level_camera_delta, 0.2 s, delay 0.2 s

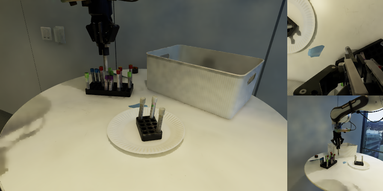R -130 155 654, 4 99 -11, -80 9 59, 16. Camera 346, 1 44 90, 100 -3 0

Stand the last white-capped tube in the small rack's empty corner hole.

R526501442505499506484
